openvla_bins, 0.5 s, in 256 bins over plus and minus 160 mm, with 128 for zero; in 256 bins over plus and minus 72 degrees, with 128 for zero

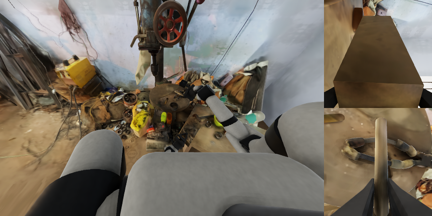R 178 -96 692, -30 9 95, 58 -78 26, 18. L 184 216 704, 71 -50 49, -1 -71 -70, 60. Base. Camera 756, 0 -69 -72

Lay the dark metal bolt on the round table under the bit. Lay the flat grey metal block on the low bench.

81 124 128 127 126 122 0 126 143 144 126 125 127 53 128 128 128
